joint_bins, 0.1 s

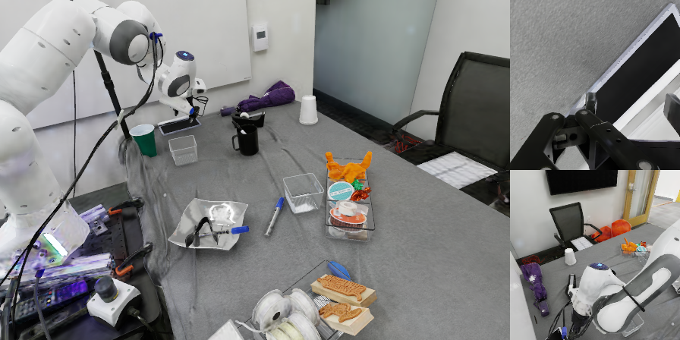R joints 22 56 29 -91 3 156 -10, 483 585 71, -8 46 -89, -66 64 39, 65. Camera 252 -727 635, 33 75 -57, 89 -44 -7

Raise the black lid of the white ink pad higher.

122 130 135 122 141 140 136 197
